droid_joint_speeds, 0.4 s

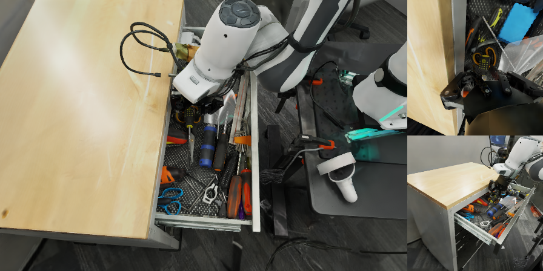R joints 4 23 1 -140 -33 182 -61, 532 99 -78, 30 7 -95, -94 -12 -31, 42. Camera 454 451 547, 4 -42 -90, -100 -9 -1

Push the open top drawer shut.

[-0.19, -0.59, 0.39, -0.54, 0.89, -0.20, 0.40, 0.99]
